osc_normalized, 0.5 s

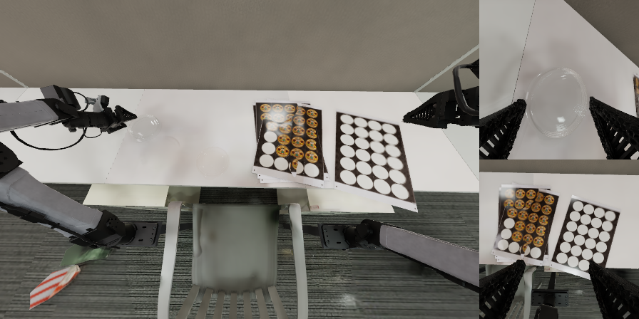R 275 -443 315, 48 0 -88, 0 -100 0, 94. L 462 522 65, 58 -33 -74, 14 -86 50, 94. Camera 53 2 562, 40 0 -91, 1 -100 0

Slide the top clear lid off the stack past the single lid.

[0.000, 0.000, 0.000, 0.000, 0.000, 0.000, -1.00, 0.001, 0.002, -0.017, 0.000, 0.000, 0.000, -1.00]
